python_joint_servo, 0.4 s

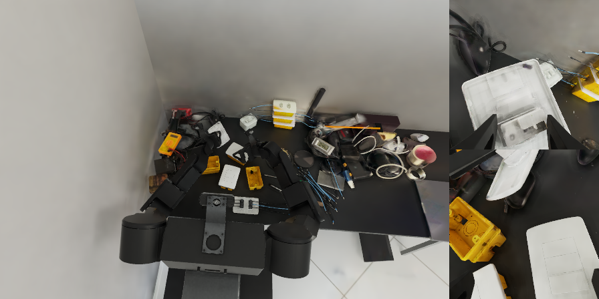R joints -36 22 33 -76 -57 25 57, 522 -69 120, 32 71 -63, 77 -58 -27, 96. L joints 31 -10 -36 88 57 38 -23, 588 58 150, 88 -30 -38, -3 -82 57, 42. Camera -173 -35 1221, 53 3 -85, 7 -100 1
right.servo_j([-0.622, 0.377, 0.579, -1.325, -0.991, 0.442, 0.997])
right.gripper.move(0.096)
left.servo_j([0.535, -0.175, -0.624, 1.535, 0.988, 0.663, -0.403])
left.gripper.move(0.042)

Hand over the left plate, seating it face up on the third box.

right.servo_j([-0.494, 0.385, 0.450, -1.511, -1.187, 0.230, 1.046])
right.gripper.move(0.097)
left.servo_j([0.371, -0.163, -0.455, 1.661, 1.142, 0.438, -0.332])
left.gripper.move(0.026)
